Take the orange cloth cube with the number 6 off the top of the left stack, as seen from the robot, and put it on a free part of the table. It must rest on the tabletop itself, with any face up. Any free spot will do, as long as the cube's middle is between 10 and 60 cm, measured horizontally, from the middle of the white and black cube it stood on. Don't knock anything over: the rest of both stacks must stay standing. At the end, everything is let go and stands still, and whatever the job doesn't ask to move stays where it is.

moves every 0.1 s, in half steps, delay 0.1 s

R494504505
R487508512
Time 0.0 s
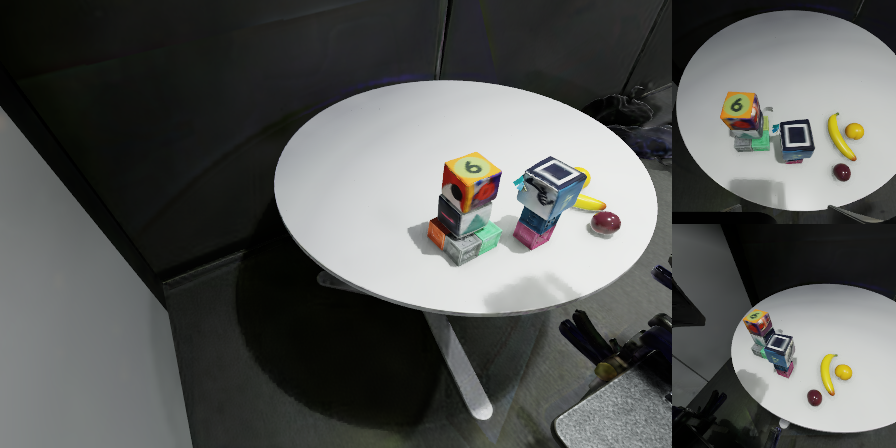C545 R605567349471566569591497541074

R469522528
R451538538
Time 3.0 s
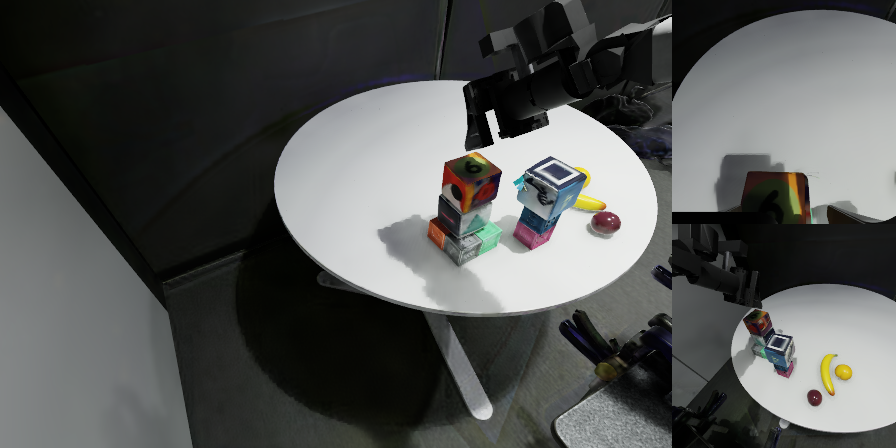C545 R559602388472566570592499539074

R494548499494502495500
R496544498495502494500
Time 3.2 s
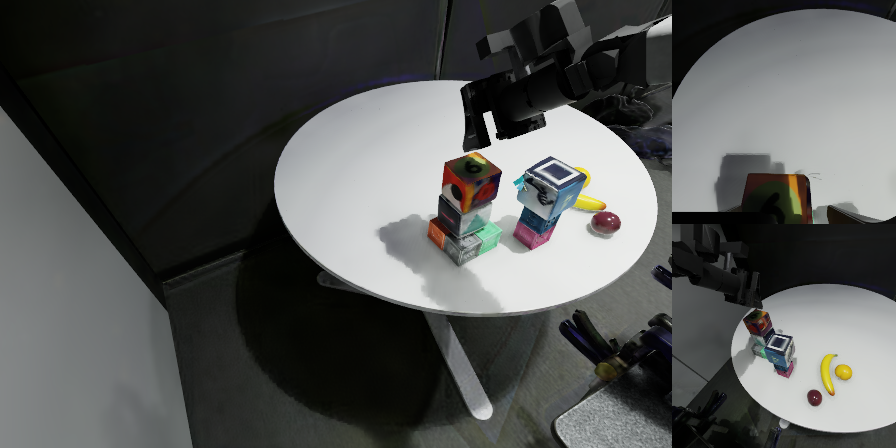C545 R559603388472566570592499539074

R497540500495502494500
R499542498494502495500
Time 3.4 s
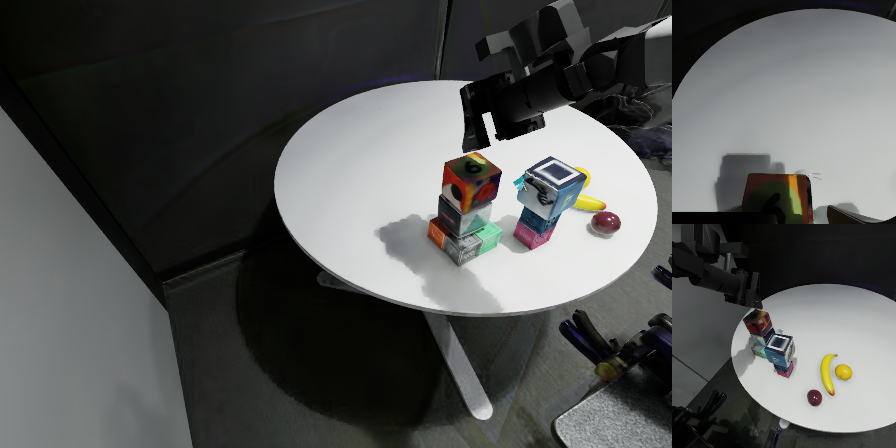C545 R559603388472566570592499538074

R499542498494502495500
R500538497494502495500
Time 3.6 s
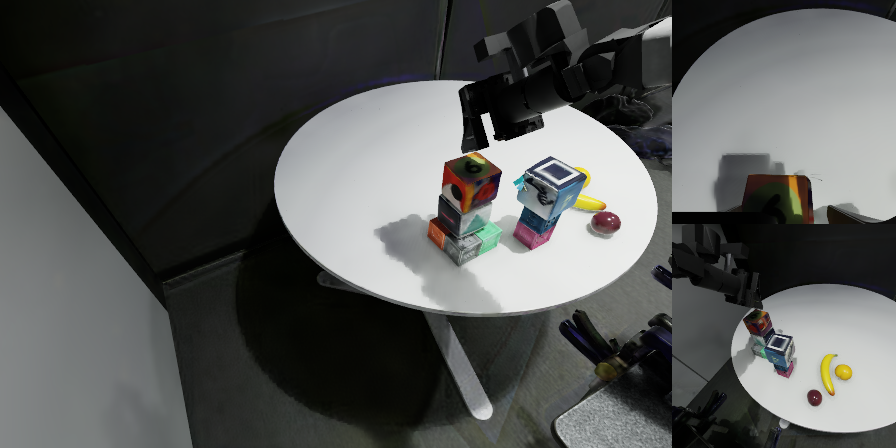C545 R559605388473567569592498538074

R500524497
R499506498
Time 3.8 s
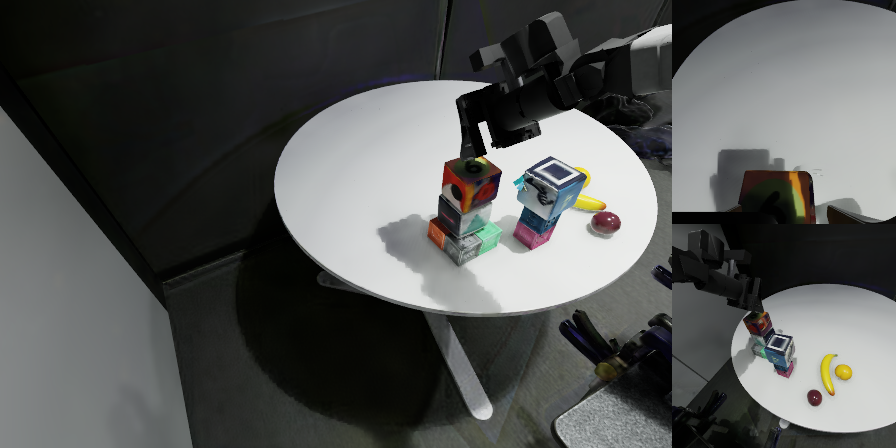C545 R559608388474568568593497538074

hold
R500496500
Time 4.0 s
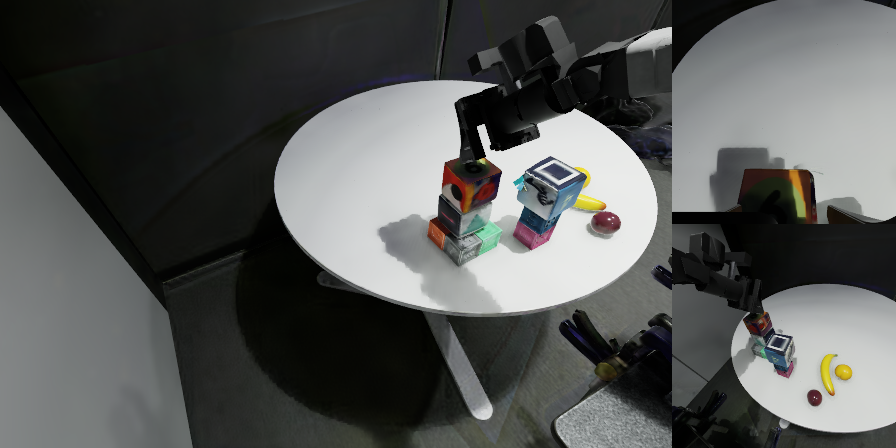C545 R559608388474568568593497538074

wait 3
R499498498
R498500497
R494504495
R492506493
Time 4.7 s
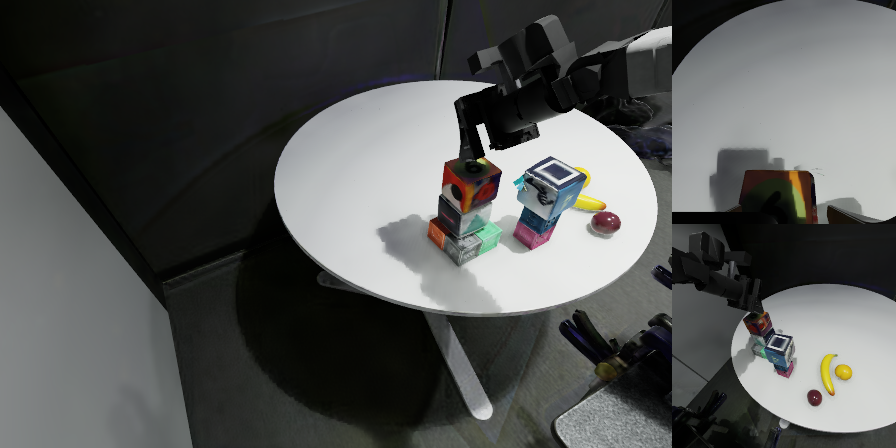C545 R558608388474568568593497538074

R492510493
R494516495
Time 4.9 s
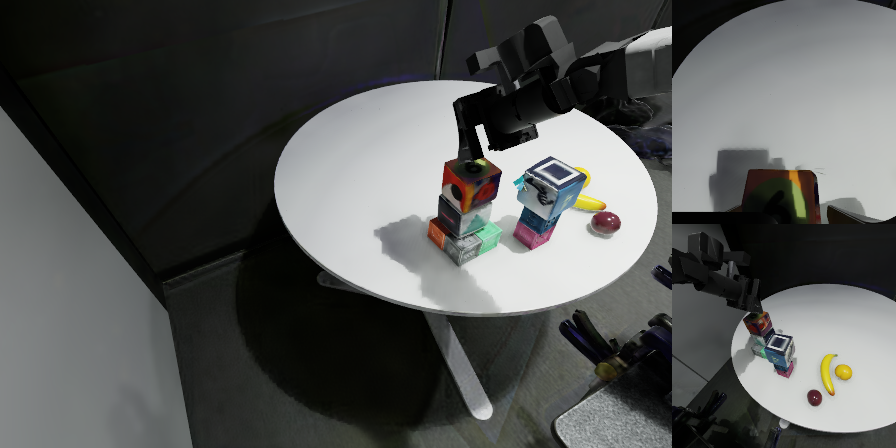C545 R557608387474568568593498538074

R498522497
R500526500
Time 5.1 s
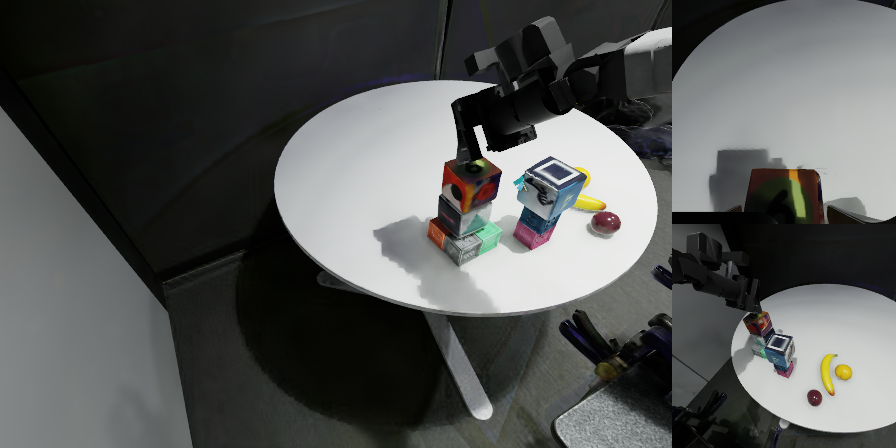C545 R557607387474568569593498538074

R503534498
R506542495
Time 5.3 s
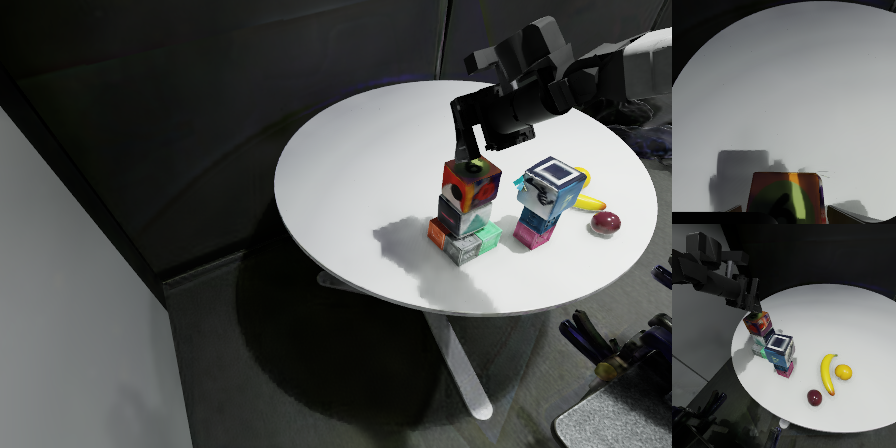C545 R556608388473566570593498538074

R507546492
R510550490495500496500
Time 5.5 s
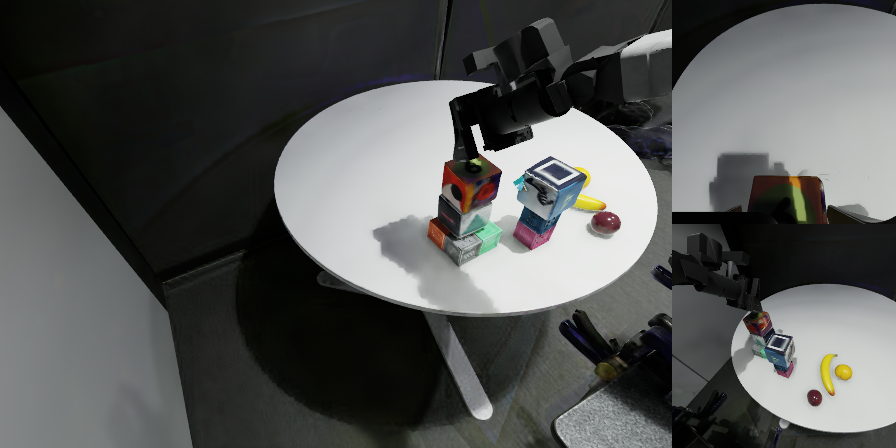C545 R556608388472565570593499538074

R511556487494500495500
R512556486492500493500
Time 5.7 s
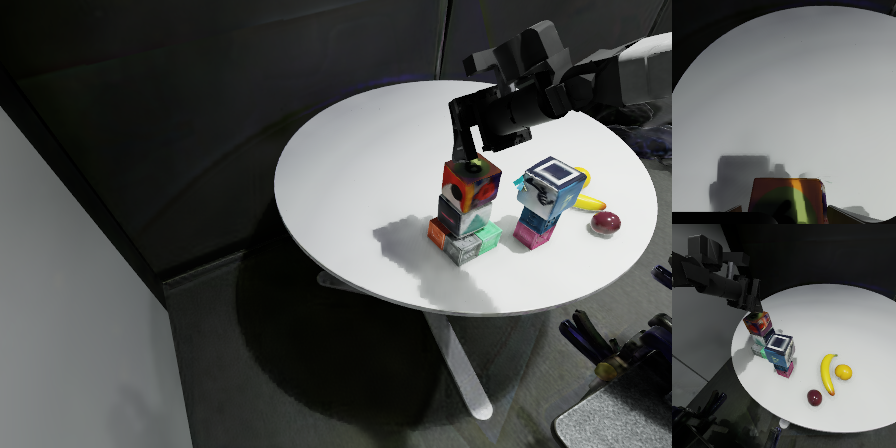C545 R556609388472566570593499538074

R512554486494500495500
R512550486494500495500
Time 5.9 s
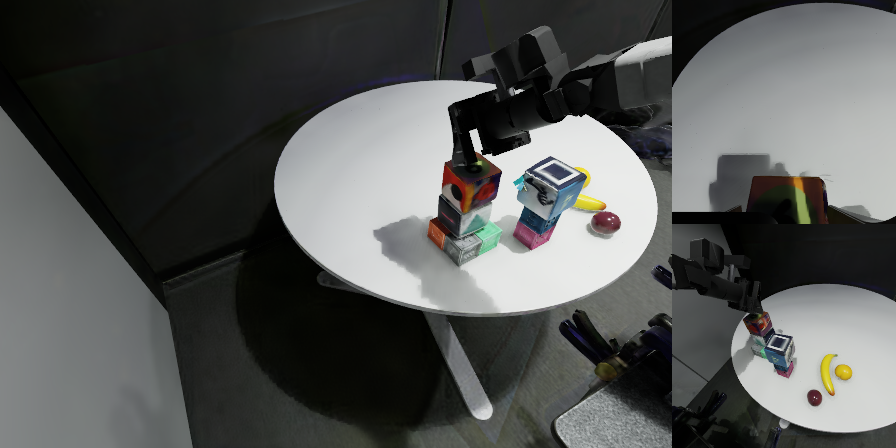C545 R556610388473566570593498538074

R512544486494500495500
R512540486494500495500
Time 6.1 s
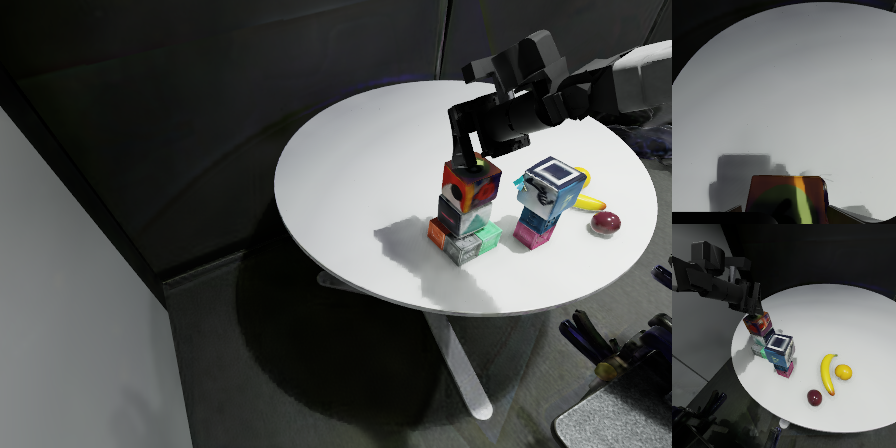C545 R556611388473566570593498538074

R511538487494500495500
R511538487494500495500
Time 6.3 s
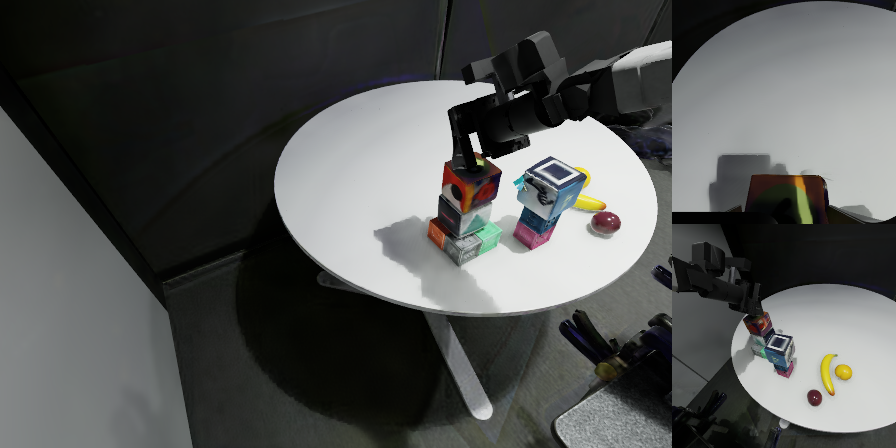C545 R556612388473566570593498538074

R511536487494500495500
R510532490495500496500
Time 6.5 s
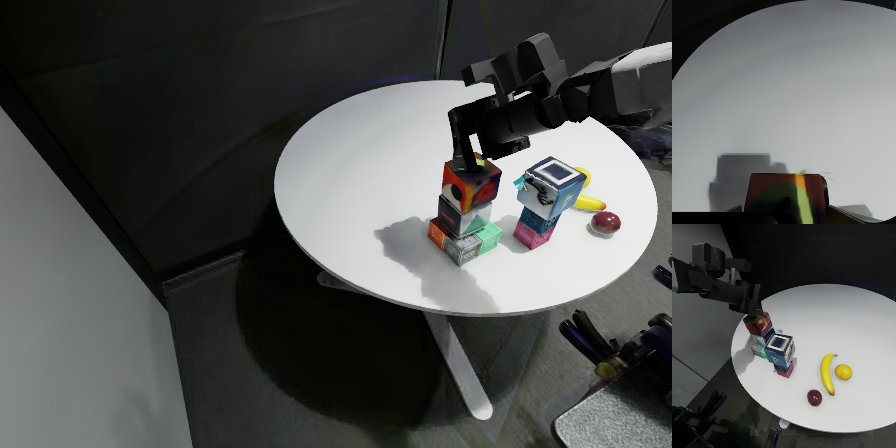C545 R556613388473567569593498538074

R507520492
R503510498
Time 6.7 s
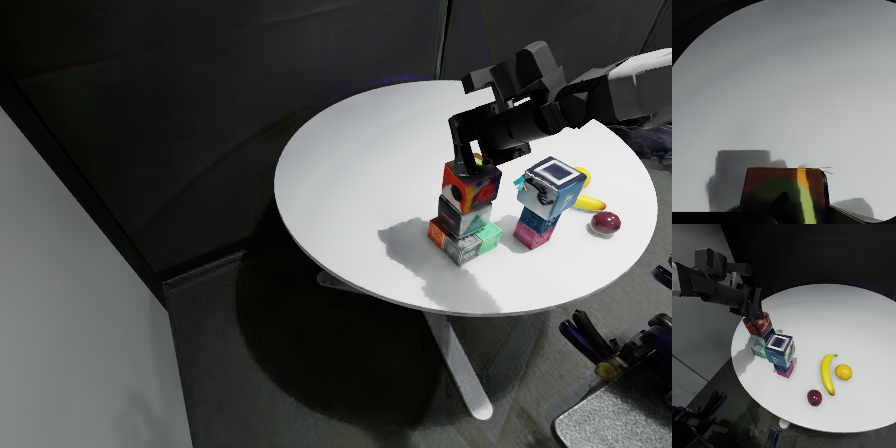C545 R557616387474568569593497538074

hold
hold
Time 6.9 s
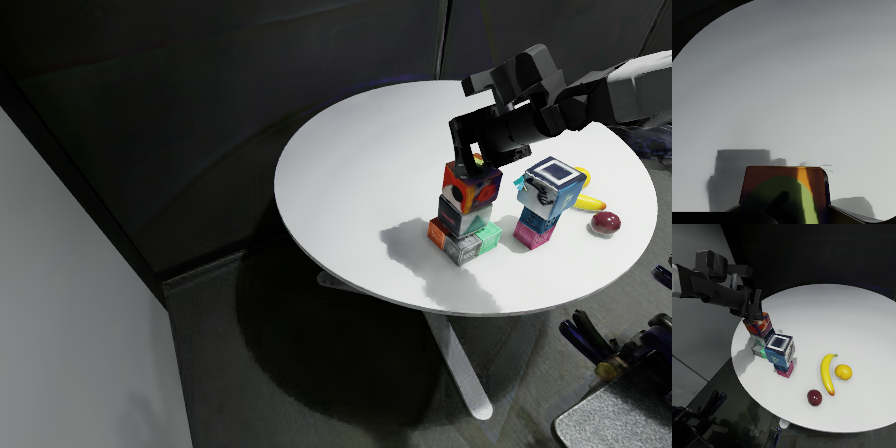C545 R557616387474568569593497538074

hold
hold
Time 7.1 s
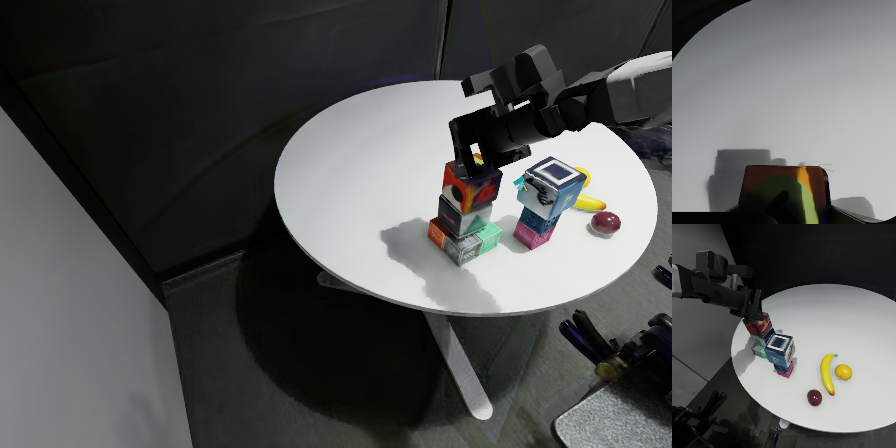C545 R557616387474568569593497538074

hold
R500500500500500500495
R500500500500500500495
R500500500500500500490
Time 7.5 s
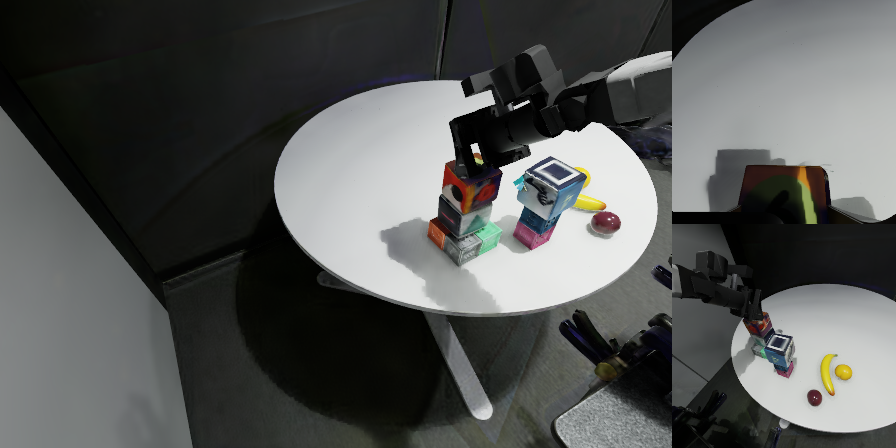C545 R557616387474568569593497538067

R500500500500500500490
R500500500500500500490
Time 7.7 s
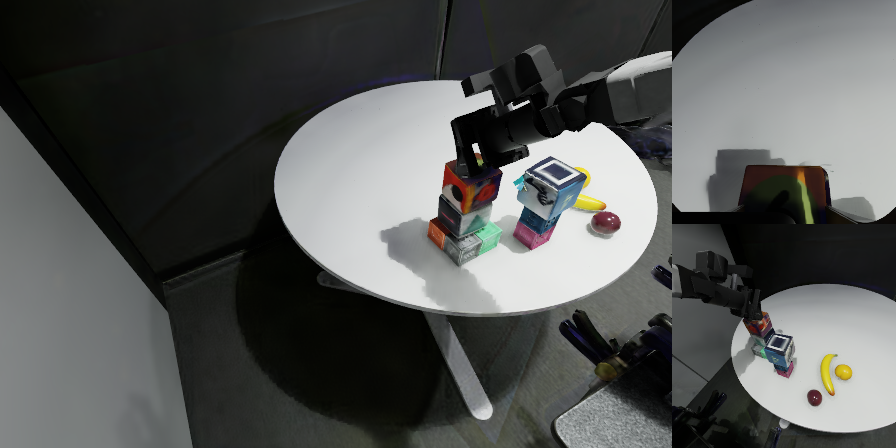C545 R557616387474568569593497538064

R500500500500500500490
R500500500500500500495
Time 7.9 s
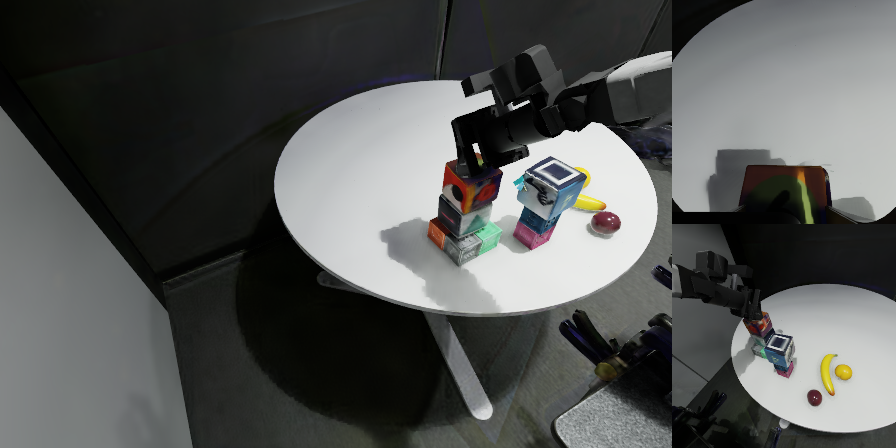C545 R557616387474568569593497538063

R500500500500500500495
R500492500500500500495
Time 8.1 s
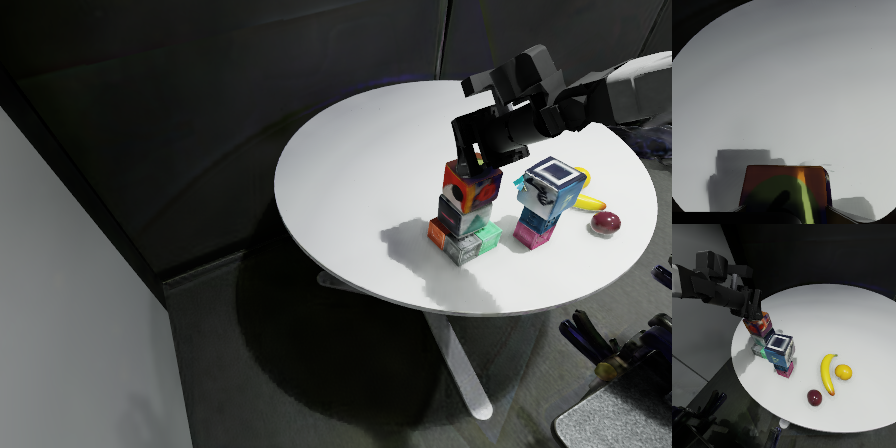C545 R557616387474568569593497538063

R499486498500500500505
R493466498
R488446494
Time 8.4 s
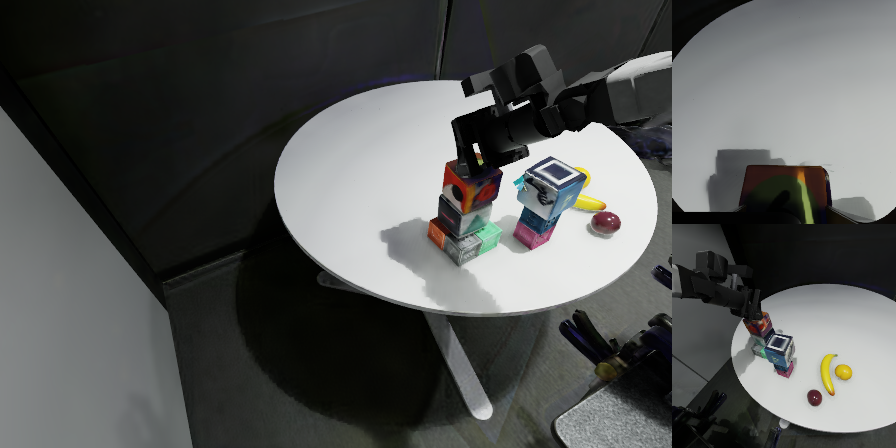C545 R557616386475569568593497538063

R461424484
R433406480506500505500
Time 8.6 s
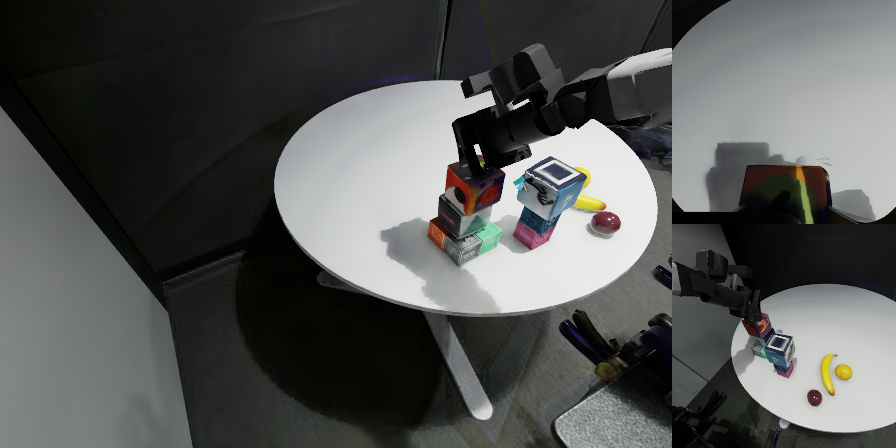C545 R556615383477572565592496538063

R411410476510500507500
R402428475512502509500
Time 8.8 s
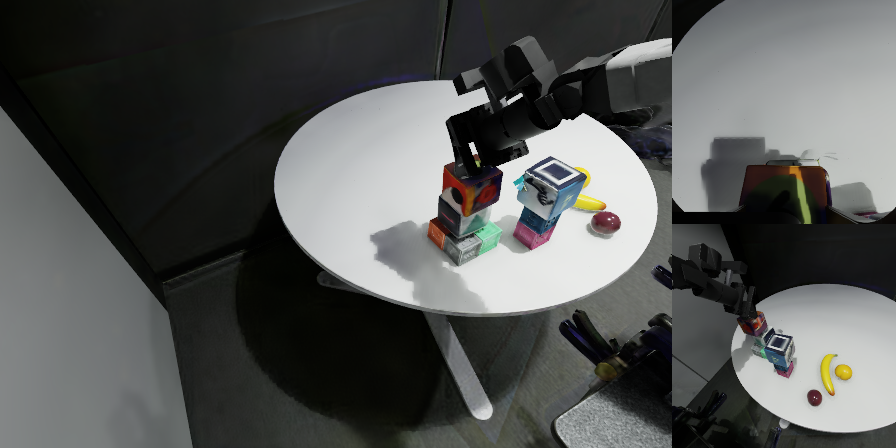C545 R551610381475571566592496539063

R412460475509504506500
R427500474504506502500
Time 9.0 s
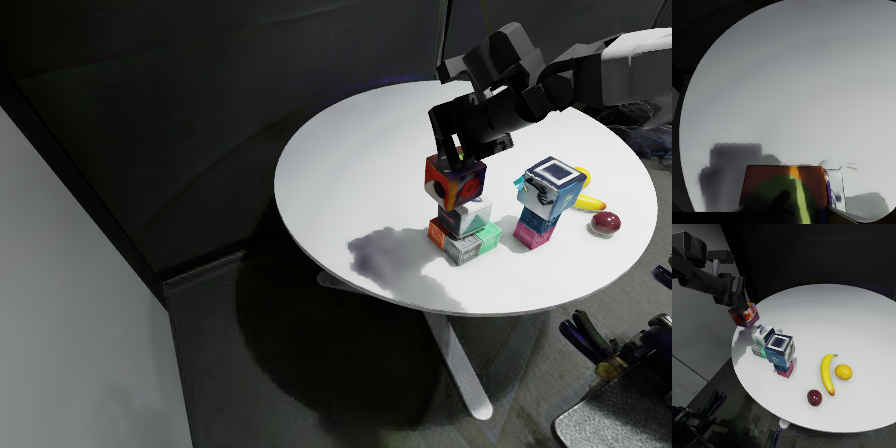C545 R542606378473569567591497540063

R436522477504506502500
R437526479504506502500
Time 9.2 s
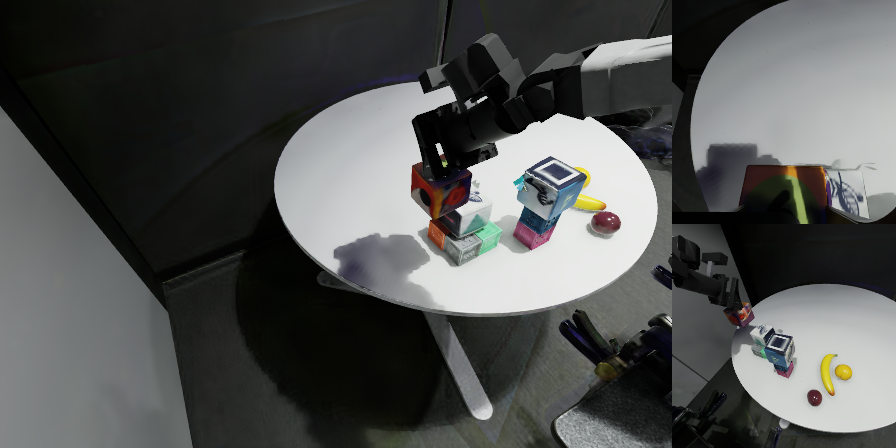C545 R536612374474571566591496540063

R457504492505506504500
R460506500508506507500
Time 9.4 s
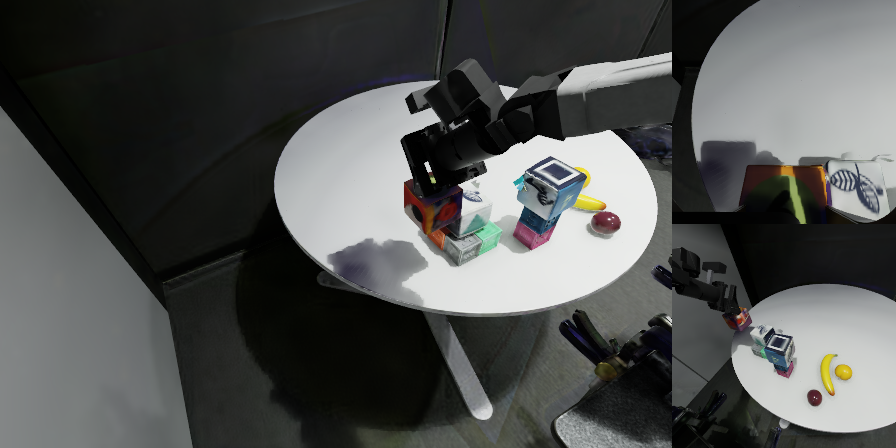C545 R534617371475572565591495540063

R461512504509506508500
R460532502510506507500
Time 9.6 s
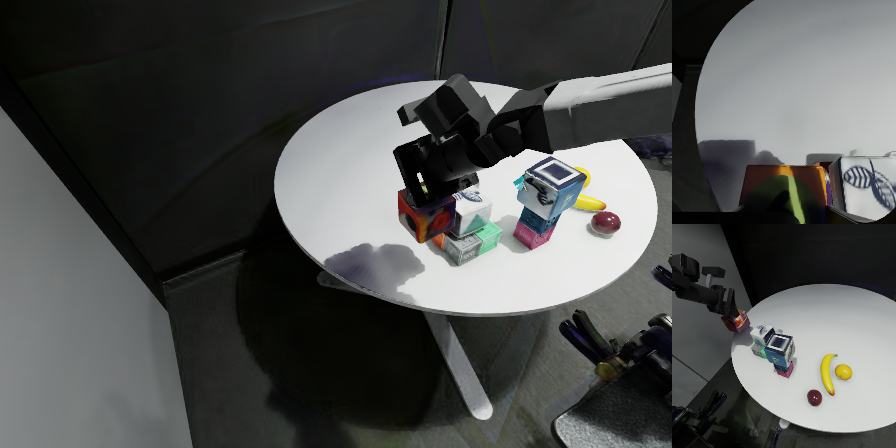C545 R531618372474570566592496539063

R472528499505504504500
R479540495
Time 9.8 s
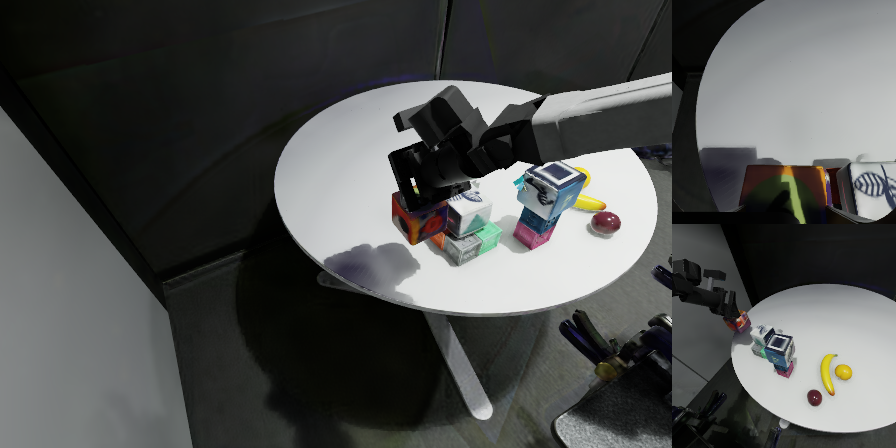C545 R529623371474569567592497539063

R483548497
R488558501
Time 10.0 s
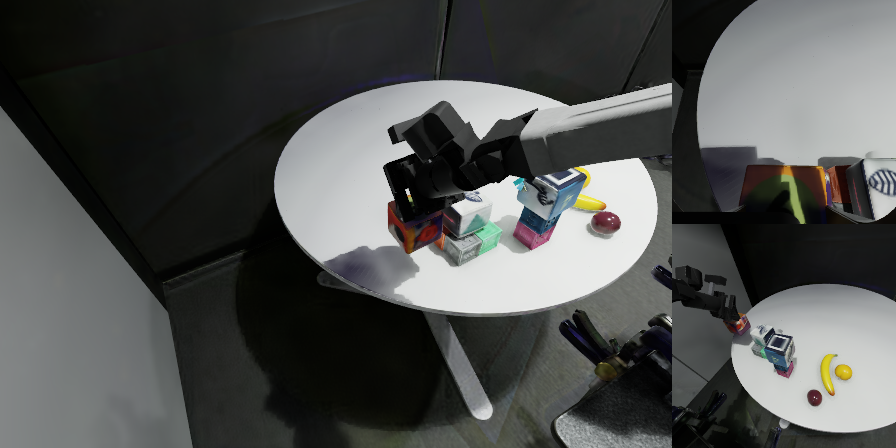C545 R526627372473568568592498538063

R498570494
R501566492
